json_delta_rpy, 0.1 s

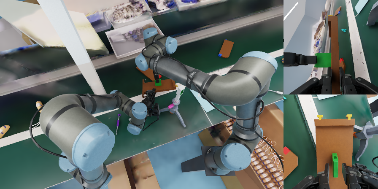R 479 -51 147, -35 -19 -92, -94 1 35, 31. L 416 -31 102, 87 -43 -24, -35 -19 -92, 18. Camera -80 39 1008, 46 1 -89, -1 -100 -2

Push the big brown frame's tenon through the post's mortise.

{"right": {"position": {"x": 0.4, "y": 0.0, "z": 1.6}, "grip": 0.81}, "left": {"grip": 0.00}}
